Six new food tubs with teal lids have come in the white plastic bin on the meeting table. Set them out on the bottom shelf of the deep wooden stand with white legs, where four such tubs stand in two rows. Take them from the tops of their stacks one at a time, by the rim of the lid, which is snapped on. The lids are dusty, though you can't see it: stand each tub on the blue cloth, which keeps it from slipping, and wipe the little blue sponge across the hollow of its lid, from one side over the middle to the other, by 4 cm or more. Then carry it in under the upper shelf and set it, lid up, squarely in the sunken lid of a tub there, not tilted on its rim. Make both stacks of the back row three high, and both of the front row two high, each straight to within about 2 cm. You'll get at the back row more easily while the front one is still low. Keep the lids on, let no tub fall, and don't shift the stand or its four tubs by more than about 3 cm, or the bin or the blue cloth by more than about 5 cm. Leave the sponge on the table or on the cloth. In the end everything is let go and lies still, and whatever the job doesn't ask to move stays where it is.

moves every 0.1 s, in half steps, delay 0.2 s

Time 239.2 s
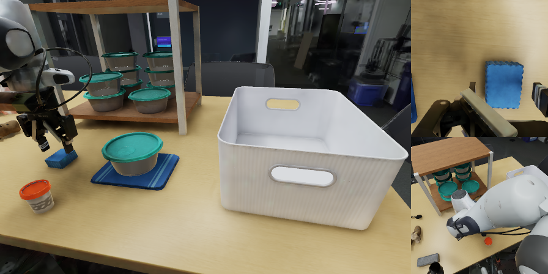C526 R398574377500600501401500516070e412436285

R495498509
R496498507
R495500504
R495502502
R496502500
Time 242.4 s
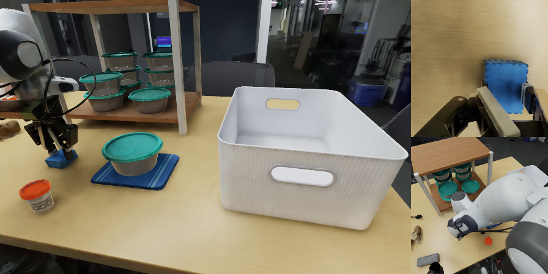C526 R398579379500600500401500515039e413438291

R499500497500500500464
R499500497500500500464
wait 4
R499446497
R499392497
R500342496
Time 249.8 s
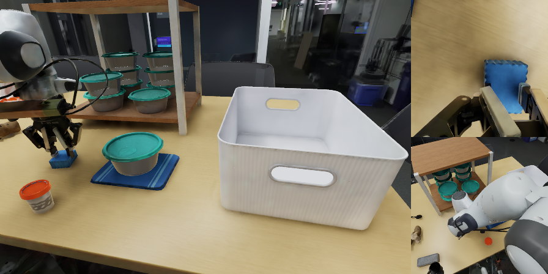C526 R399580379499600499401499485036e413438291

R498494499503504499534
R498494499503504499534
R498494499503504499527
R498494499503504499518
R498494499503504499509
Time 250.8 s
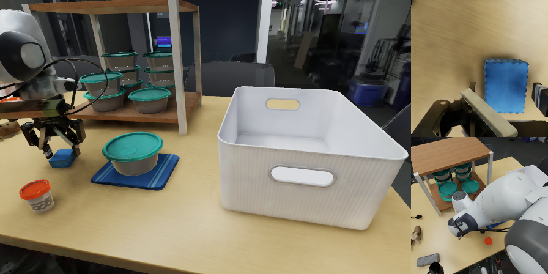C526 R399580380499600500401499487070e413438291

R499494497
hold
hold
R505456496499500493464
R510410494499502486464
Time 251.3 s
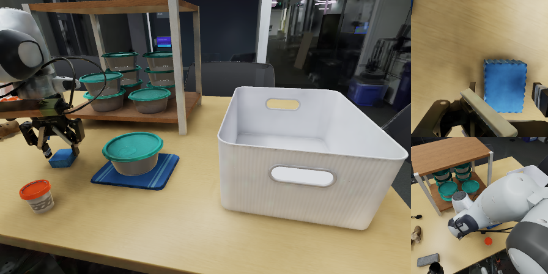C526 R399579379500600501401500487070e412437289

R527382485500504463467
R541368480502506444476
R554390473505510429486
R562416471506512423495
R577462472506512419500
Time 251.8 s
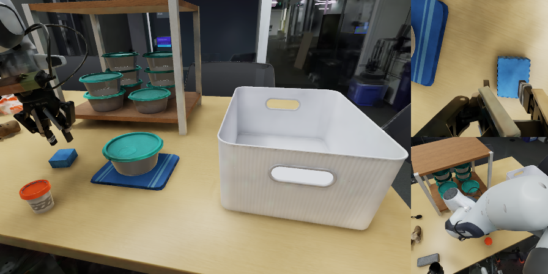C526 R404564378520598502403520488036e410434280

R587498475505512418500
R591524480503512426500
R591542485502510435500
R581542495498508458500
R571534501497506477500
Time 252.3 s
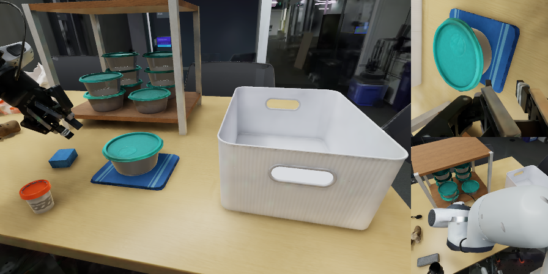C526 R421557371568574505426568497034e407434278

R557528504494504490500
R550524505496504495500
R532520504
R515520502
R505518503
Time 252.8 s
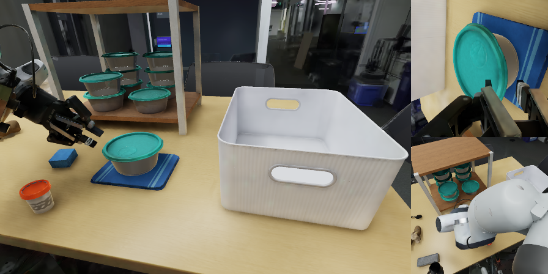C526 R433561371578563504437578500034e409436286

R502516501495500502500
R501514503495500502500
R502514501494500503500
R501514503
R500510504
R499506506
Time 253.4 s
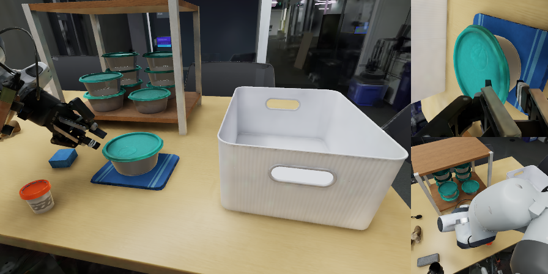C526 R434562370578562503438578500034e409436287

R498500508
R497498505
R496498503
hold
hold
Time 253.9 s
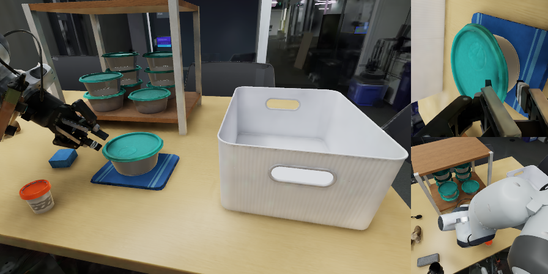C526 R435563371578563503437578498034e410437288

R497500496
R497500496
hold
hold
hold
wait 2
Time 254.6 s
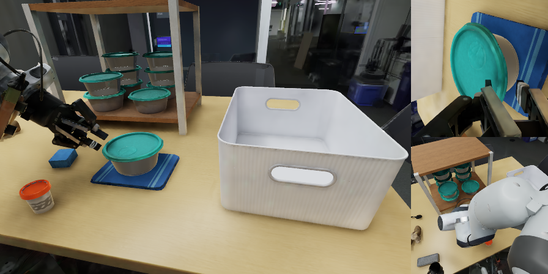C526 R434563371577563503437577498034e410437288

hold
R509506500
R518512501
R522516501
R521518503
R516514504
R511508504
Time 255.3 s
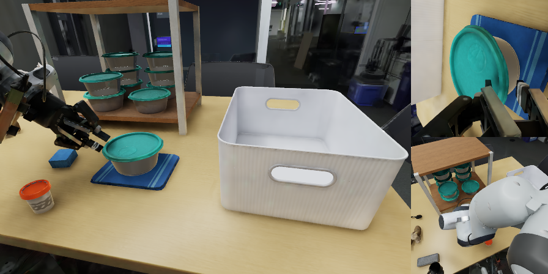C526 R436564371577564501436577499034e410437289

R509504508502496497494
R508502507504496497494
R508502507504496497500
R508502507504496497500
R509504505
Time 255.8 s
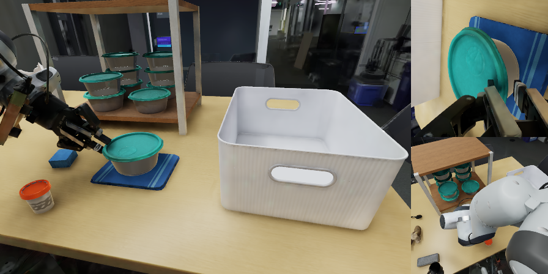C526 R436566370577564500436577498028e410437290

R506504501
R503504499
hold
hold
hold
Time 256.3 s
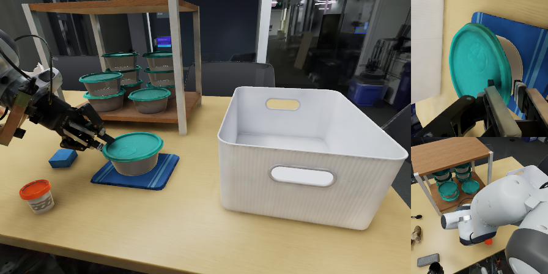C526 R438566371577564502436577498028e411437290

R498498499501500498472
R498498499500500500472
R501498498500500500475
R501498498498500499484
R501498498498500499488
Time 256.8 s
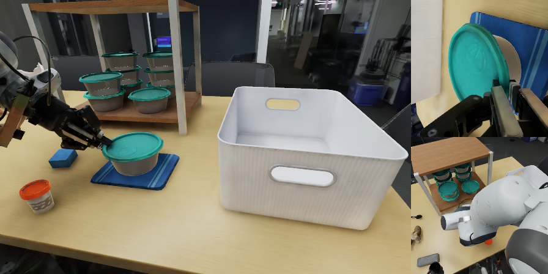C526 R437566371577563503437577499014e411437290

R501498498498500499488
R501498498498500499488
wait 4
R500462500
R498424503
R492378523500484500490
R483344539499468502490
R472334553499450502490
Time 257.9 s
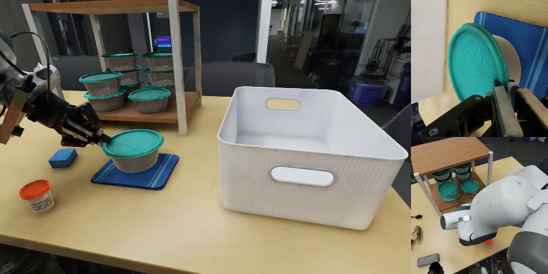C526 R438562372578563503437578498013e410437287

R462340564500438504490
R449366575500432504490
R444388588501428503490
R461426602500428500490
R480456613500428500490
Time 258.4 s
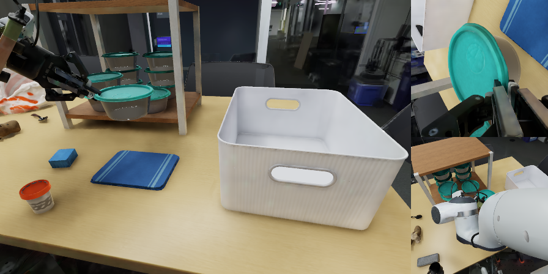C526 R431535386572563529441578478013e408433268

R515492621497432501490
R541516628497434501490
R555532631496438503490
R556540634496444503490
R544540626496456503490
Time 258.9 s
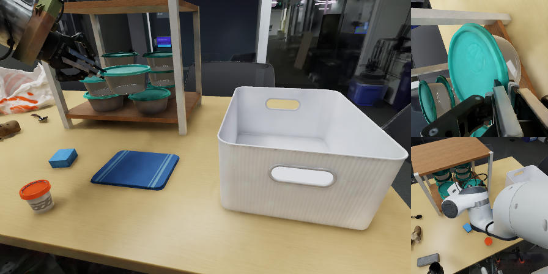C526 R431528405554562557457579455013e410433267

R532536619498466503490
R518528607499476502490
R512522598501484503490
R505514574501490503490
R499508550502492501490
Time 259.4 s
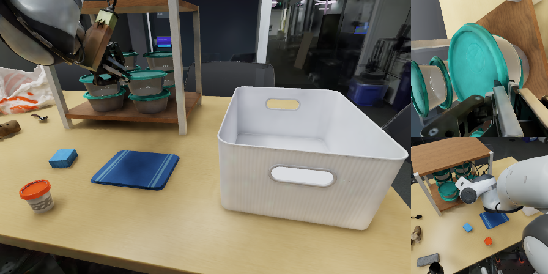C526 R440535422540563566468577446013e418436284

R498506533502492501490
R496506523502492501490
R495506518503494504490
R495510518503496504490
R496506516504496505490
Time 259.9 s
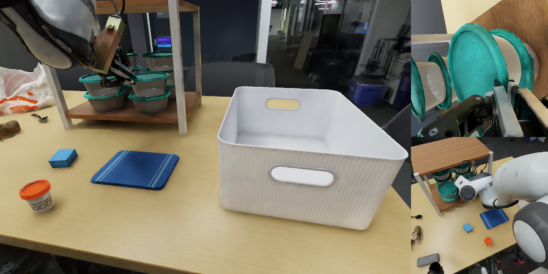C526 R441538428539563567470577444013e420438290

R495504518504498505490
R496500516503498506490
R496500516503498506490
R496500516503498506490
R496500516503498506490
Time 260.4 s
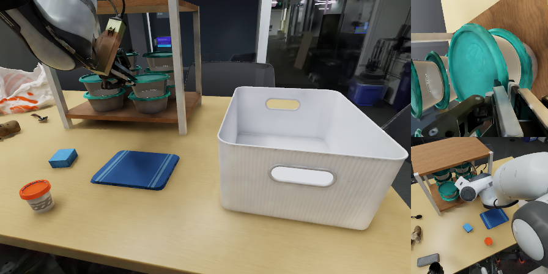C526 R441539428539563567471578444013e420438291

R497500514
R496500511
R496498507
R495498504
R497498501
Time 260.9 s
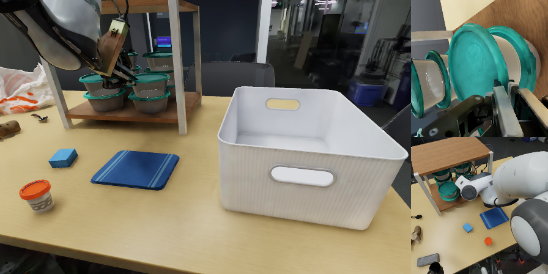C526 R441539430537563568469577445013e421439292

hold
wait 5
R499502497
R501504498
R501504498
R501502498
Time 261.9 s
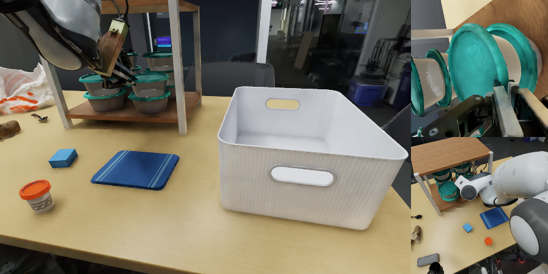C526 R440539430536563568469577445013e421439293

R500502500498500499522
R498502499498500499522
R500502500498500499521
R500502500498500499512
hold
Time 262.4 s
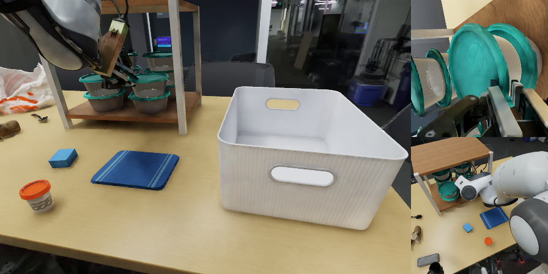C526 R440539430536563569469578445026e421439293

hold
hold
hold
hold
hold
hold
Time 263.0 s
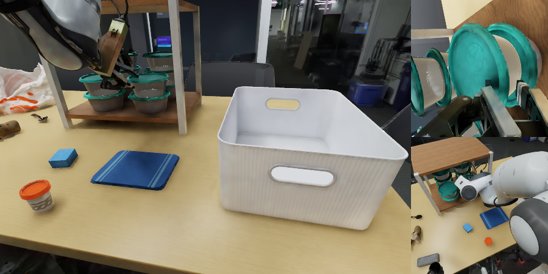C526 R440539430536563568470578445034e421439293

hold
R490484481
R479468461
R461450426500502500540
R447436390501502498540
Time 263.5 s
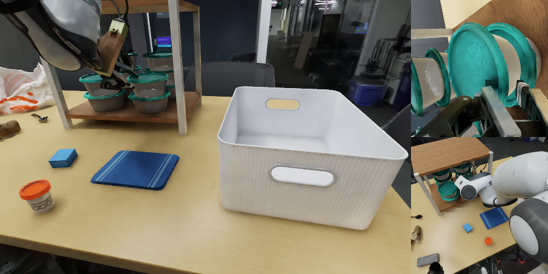C526 R440539430536564568469577444034e420439292

R440430366501502498540
R441428352502502497534
R450438355500504496526
R459448365501504494517
R477468398501504494508
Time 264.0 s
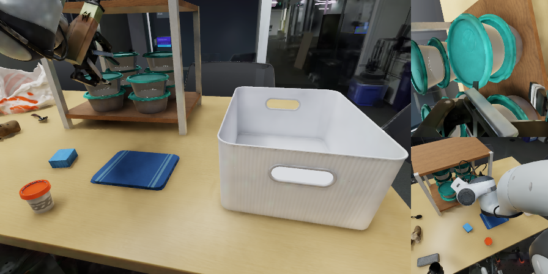C526 R429530417534564568468576444067e415434276

R492482429
R504492456
R506498473
R505500482
R506498485
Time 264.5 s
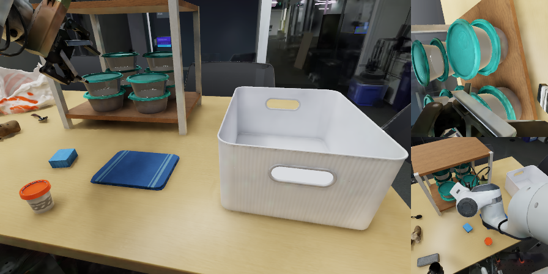C526 R424524404536563569469577445081e410432260

R503496486
R503494490
R501496494
R502498497
hold
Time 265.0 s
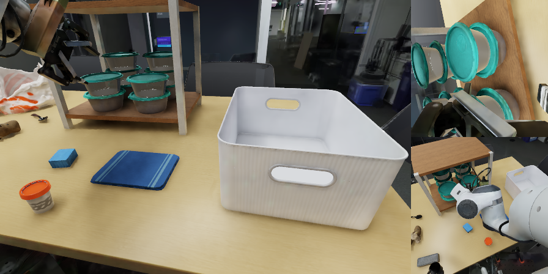C526 R424524402537563568469577445081e410432259

hold
hold
hold
hold
hold
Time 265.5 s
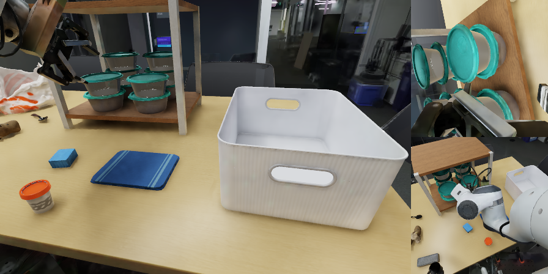C526 R425524401538563568470578445081e409432258

hold
hold
hold
hold
hold
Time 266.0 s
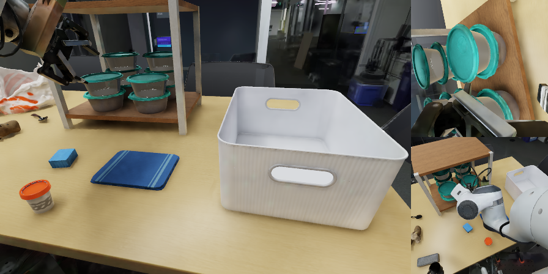C526 R425524401538563568470578445081e409432258

hold
hold
hold
hold
hold
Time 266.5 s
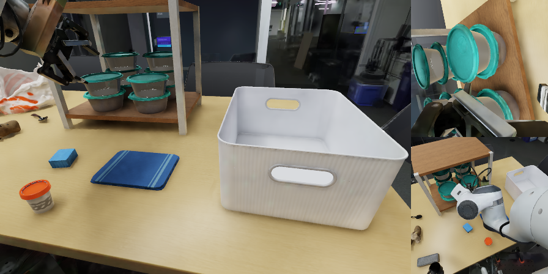C526 R425524401538563568470578445081e409432258

hold
hold
R498498503
R498498503
R498498503
done
